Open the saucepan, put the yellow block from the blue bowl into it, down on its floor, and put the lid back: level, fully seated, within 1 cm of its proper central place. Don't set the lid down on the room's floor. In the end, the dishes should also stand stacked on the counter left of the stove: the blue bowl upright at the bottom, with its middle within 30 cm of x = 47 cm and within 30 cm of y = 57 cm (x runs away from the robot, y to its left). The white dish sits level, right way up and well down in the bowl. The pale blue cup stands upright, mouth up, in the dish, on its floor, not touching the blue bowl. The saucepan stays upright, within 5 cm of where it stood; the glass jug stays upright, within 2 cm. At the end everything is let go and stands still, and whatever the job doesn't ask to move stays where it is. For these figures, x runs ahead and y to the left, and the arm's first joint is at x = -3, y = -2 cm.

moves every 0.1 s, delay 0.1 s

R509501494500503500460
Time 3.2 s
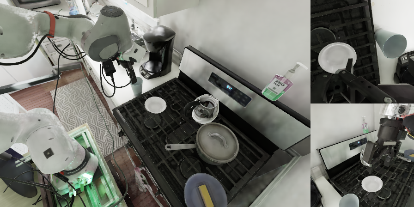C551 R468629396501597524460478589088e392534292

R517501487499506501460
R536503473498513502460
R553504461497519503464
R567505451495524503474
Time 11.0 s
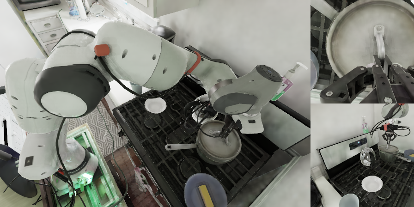C551 R574646325500600501565499576011e456547311

R422463517
R403473521
R392478522
R389480522
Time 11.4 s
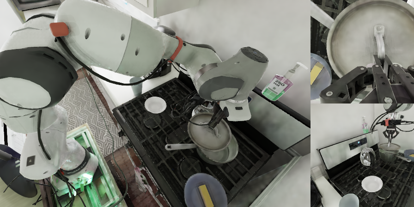C551 R554639332498600500565502576011e441539310

R390481521500503498490
R391481520500503497490
R393484519500503497490
R395487518500502497490
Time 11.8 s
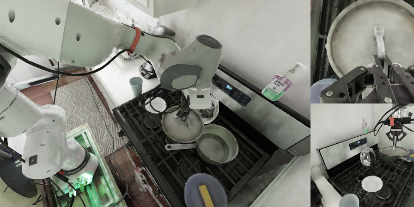C551 R524635339497600500565503576011e417533304

R406502515500502497490
R416517512501503497490
R437543507501503497490
R456564505502503497490
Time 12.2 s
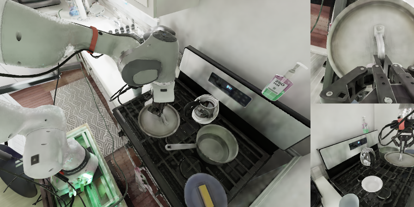C551 R500639343498600498564503577011e400532299

R474576502502503498490
R486580501502504500490
R494570502502504500490
R499560503502504501490
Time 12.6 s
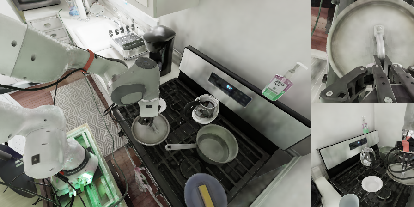C551 R493662343500600499564501577011e402532301

R502544504501504501490
R503533503501504501490
R503522503501503500490
R503516502501503499490
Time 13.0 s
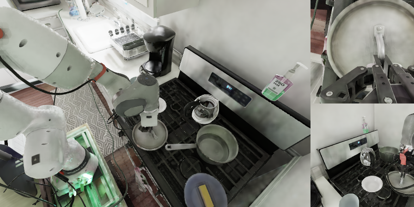C551 R493674343499600499564501577011e412532305

R503509501501503499490
R502503500501503499490
R501500499501503500490
R501500499501503500490
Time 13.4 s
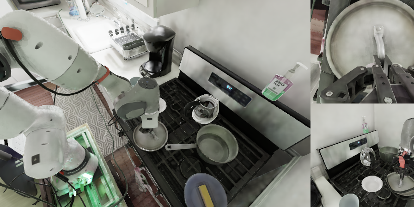C551 R493677344499600500564501577011e416532307

R501500499501503500490
R501500499501503500490
R501500499500503500490
hold
hold
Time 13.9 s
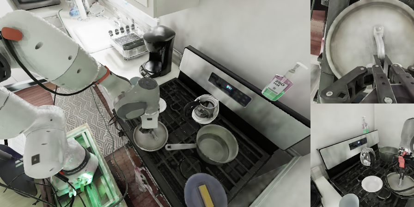C551 R494677344499600500566500575011e416532307

hold
hold
hold
R500499500500500500533
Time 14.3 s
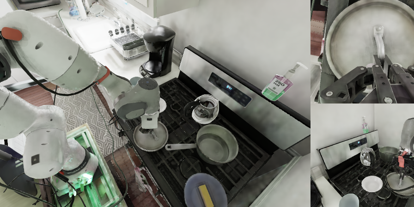C551 R494677344499600500566500575011e416532307

R500499500500500500534
R500499500500500500533
R500498500500500500524
R500488500500500500515
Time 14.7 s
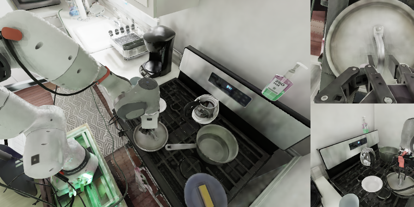C551 R494677344499600500566500575039e416532306

R500478500500500500506
R499455499500503500500
R497435498500506501500
R502423491500509500500
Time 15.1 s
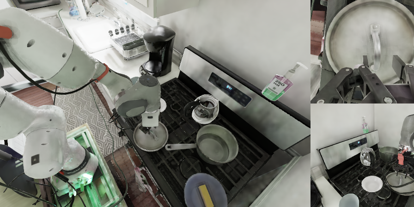C551 R495670344499600500568501573045e410532304

R506418483500512500500
R516435466500514500500
R525453452500515501500
R536480438500514502500
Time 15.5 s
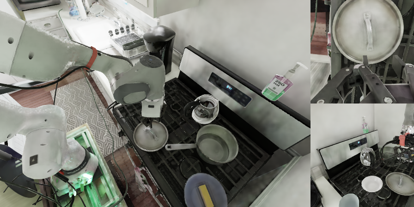C551 R500651339501600500576499565045e399532300

R545499429500514503500
R550512425499512503500
R555519424499510503500
R559522425499509503500
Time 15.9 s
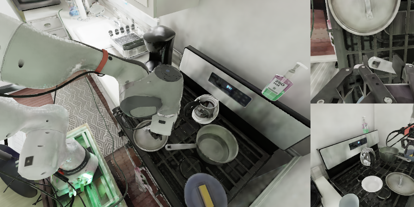C551 R512647320502600502586498550045e404532300

R561523426498509503500
R563522425498509502500
R564522425498509502500
R562521428499508502500
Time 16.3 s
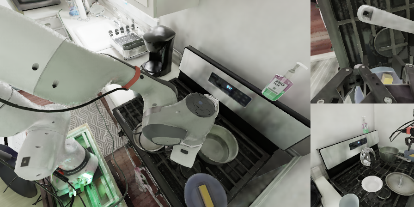C551 R532653295501600501593499536045e424533301

R560521431500508502500
R554518440500507502500
R547516448500505502500
R536512462500503502500
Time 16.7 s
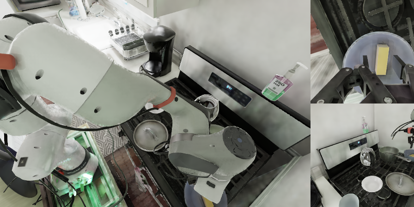C551 R548658276501600500597499526045e441538299

R527509473
R516504485
R508501493501498502500
R503499497501498502500
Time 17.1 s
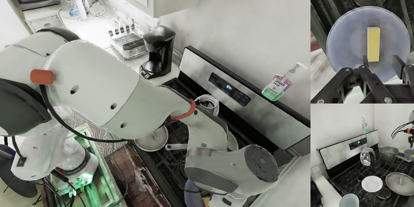C551 R554661270502600499597499523045e449542298

R500498499501498502500
R498498499501498502500
R498498499501498503500
R499499499501497502500
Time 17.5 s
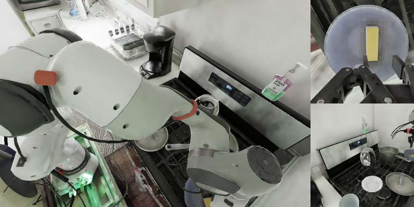C551 R555661270501600500597499523045e450542298

hold
hold
hold
hold
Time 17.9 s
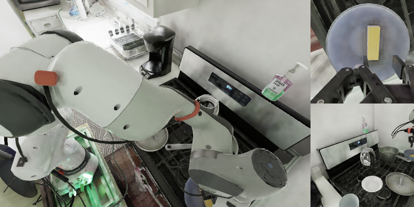C551 R555661270500600501597500525045e450543298

hold
hold
hold
hold
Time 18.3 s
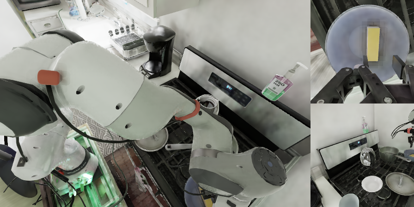C551 R555661270499600500597500525045e451543299

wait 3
R499510501
R499521502
R498536502
R499548502
R500554501
R501555501
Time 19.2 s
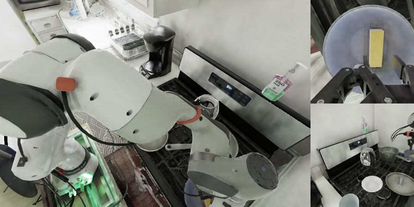C551 R554671270498600501597502524045e455546299

R502545501
R503536501
R503521501
R503510501
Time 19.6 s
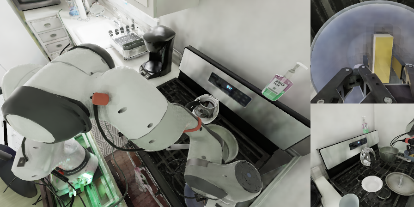C551 R553683270497600500597503524045e461550299

R503503501
R503500501
R501500501
R499501501
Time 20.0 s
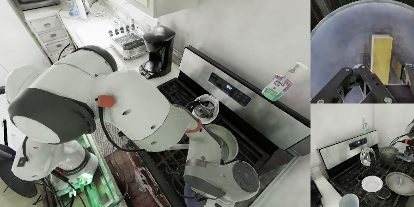C551 R555684270499600500597501525045e462551299

R498501500
R497500500
R498499500
R499498500
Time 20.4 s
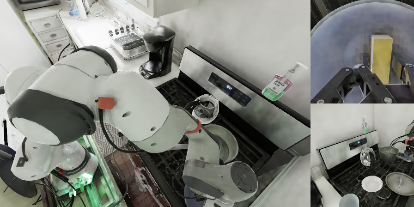C551 R554685270500600500597500525045e462551299

R499498501
R499498501
R499498501
R499498500
hold
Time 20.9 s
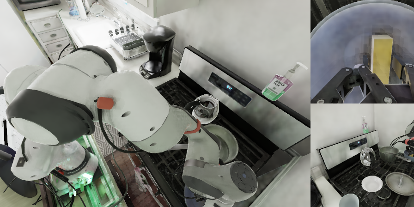C551 R554685271500600501597500525045e462550299

hold
hold
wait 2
R500500500500500500460
R500500500500500500460
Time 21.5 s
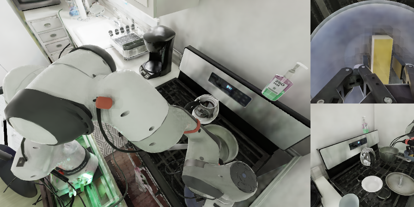C551 R554684271500600501597500525043e461550299

R500500500500500500460
R500500500500500500467
R500501500500500500472
R500501500500500500473
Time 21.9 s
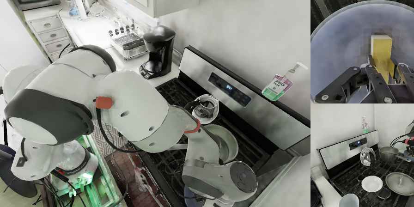C551 R554684271500600501597500525027e461550299

R500501500500500500473
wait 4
R500489500
R500478500
R500454501
R499433503
R504421517
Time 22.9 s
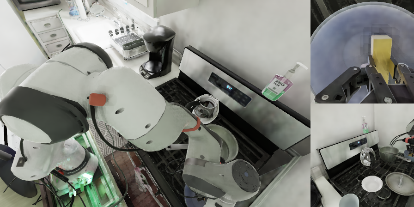C551 R555679271501600501597499525027e459548299

R510418530
R519434553498502502490
R526452569497503503490
R531469579497503503490
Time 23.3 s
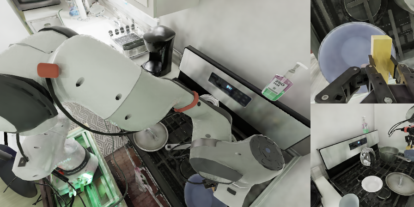C551 R559654284502600503596497527027e449542301

R535479582497503503490
R536490577496503503490
R538499571496503503490
R534523556496503503490
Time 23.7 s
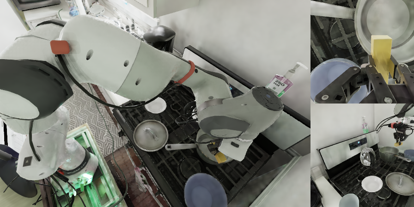C551 R565648309502600504596497527027e450543307

R530543543496504503490
R523564524496504503490
R520577511496504501490
R516574503497504500490
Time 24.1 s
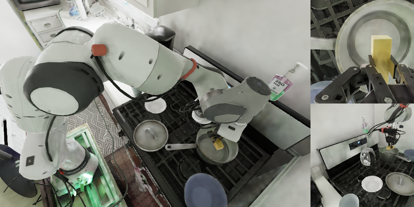C551 R570662323499600502596500527027e459549312

R513566501498503500490
R511549502499503500490
R509536503499503499490
R509524504499503499490
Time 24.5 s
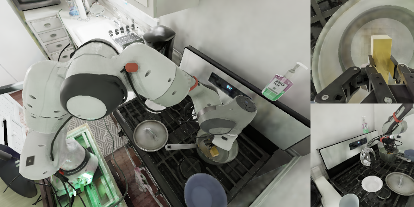C551 R571680322499600501596501527027e467556314

R509518505
R509512505
R509508505
R509505505
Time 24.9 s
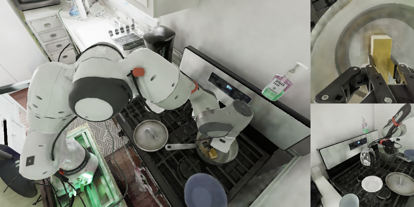C551 R571684322499600500596501527027e469558315

R509504505
R509504505
R508504504
R506504503
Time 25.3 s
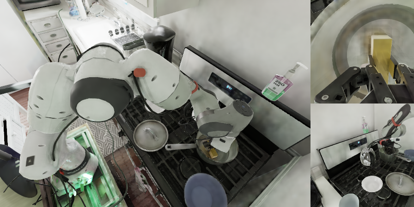C551 R572684323499600500597501525027e469559315

R503503502
R501501500
hold
R499501499
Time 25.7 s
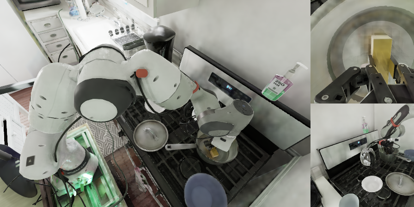C551 R574685323500600500597500524027e470559315

R499501499
R499501499500500500516
R499501499500500500516
R499500499500500500516
R499499499500500500509
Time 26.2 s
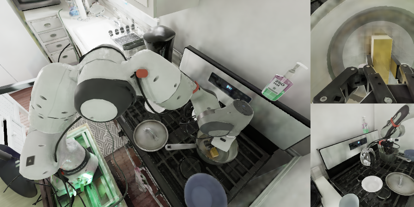C551 R573685323499600500597501524042e470560316

R500487499
R500477499
R499454500500496500500
R495433500500493501500
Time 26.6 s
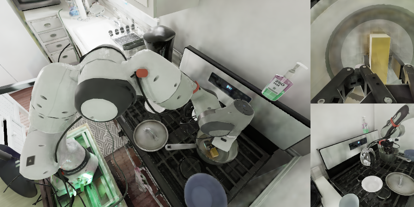C551 R575682323501600500597499524042e468558315

R483419503500488502500
R472414504500484502500
R450432508499482502500
R430451511499481502500
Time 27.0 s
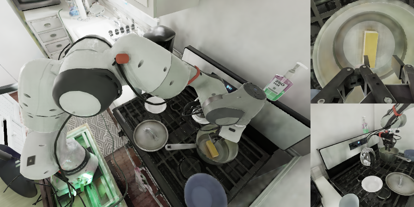C551 R574660326502600502594498533042e460550314

R410479516498481502500
R397496520498481502500
R392506522499481501500
R391509522499481500500
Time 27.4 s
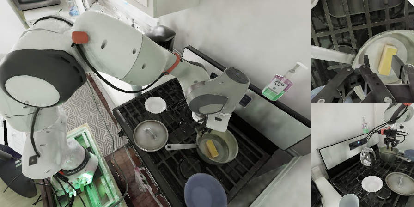C551 R551657332499600501588501547042e445540312

R392509520499481499500
R393508519499481498500
R397507518499481497500
R401506517500481497500
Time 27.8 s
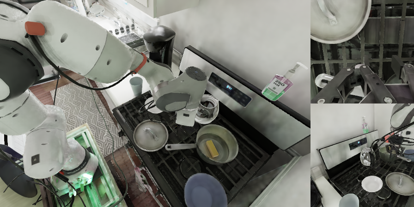C551 R522662340497600501580502560042e428534308

R414504513500483497500
R425502509499485497500
R444500504499488497500
R458499501499490497500
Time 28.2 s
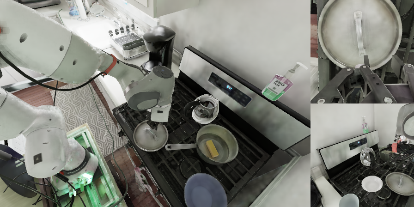C551 R500665345497600501572502569042e414532304

R474498497499493497500
R485498495499495497500
R491497494499496497500
R494498494499496498500
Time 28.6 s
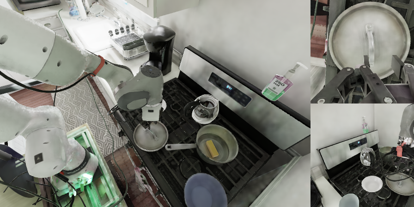C551 R495665345498600501570501571042e408532301

R495498495499496498500
R495498495499496498500
R495498495499496498500
R497497495499497499500
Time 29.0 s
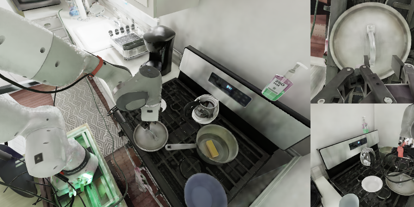C551 R494665345499600501569500572042e407532301

R498498496
R500499496
R501500497
R501501498
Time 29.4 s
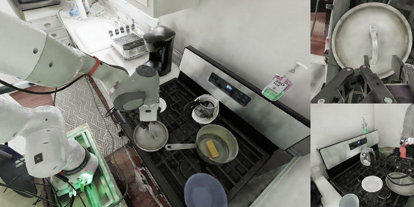C551 R493664344500600500568500574042e405532300

hold
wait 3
R501510500
R501519500500499500500
R501531500
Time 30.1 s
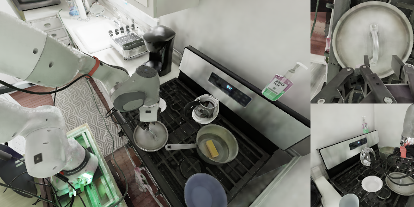C551 R493665344499600500568500574042e407532301

R502541501
R502539501
R503534501
R504522501
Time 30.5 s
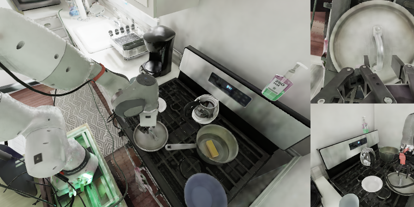C551 R493675344499600500567500574042e413532304

R504512501
R504505501
R505502501
R505501501
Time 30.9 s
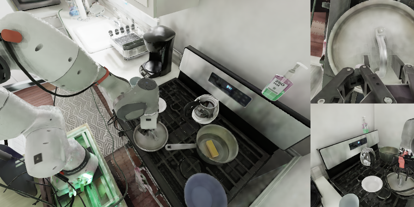C551 R492678343499600500567501574042e417532306

R505501501
R503501501
R502502501
R502501501
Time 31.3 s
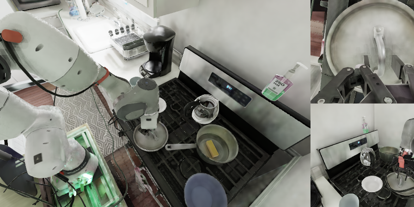C551 R493678344500600500567500574042e417532306

hold
hold
hold
hold
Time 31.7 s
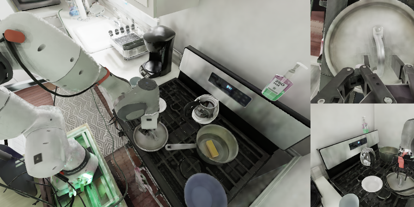C551 R494678344500600500567500574042e417532306

hold
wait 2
R499500500500499501460
R499500500500499501460
R499500500500500501460
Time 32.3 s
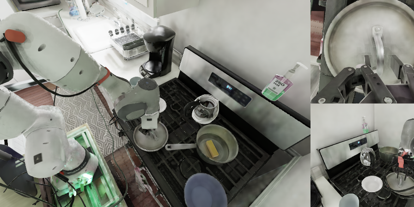C551 R494678344500600500567500575035e418532306

R499500500500500501470
R499500500500500501479
R499500500500500501488
R499500500500500501488
